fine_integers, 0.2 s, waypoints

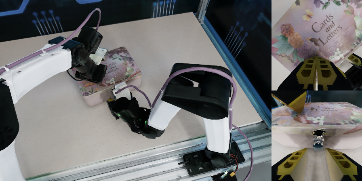R 304 -29 29, 87 24 -42, 27 -96 -1, 42. L 365 31 98, 28 -18 -94, -50 -86 2, 0. Camera -103 -8 702, 53 -13 -84, -23 -97 0
30432,-2858,2887,-25088,-3366,-15959,4196,36540,3111,9837,28937,-7786,4897,0

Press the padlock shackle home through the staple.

30410,-2870,2846,-25075,-3369,-15980,4205,35979,3744,9455,29232,-7816,4445,0
